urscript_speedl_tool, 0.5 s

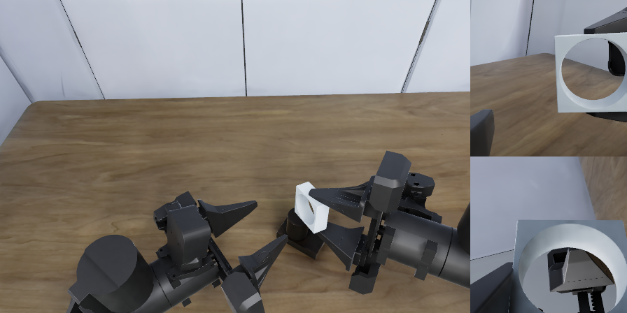R 81 377 237, -86 11 50, -1 97 -24, 42. L 12 390 224, 86 -2 52, 51 -16 -85, 66. Camera 556, -5 75 66, 100 6 0

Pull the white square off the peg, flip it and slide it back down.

speedl(in_tool([0.043, 0.033, 0.033, -0.44, 0.00, -1.49]), a=5) # right
rq_move(255) # right
speedl(in_tool([-0.051, -0.161, 0.002, 0.04, -1.47, 0.65]), a=5) # left
rq_move(60) # left
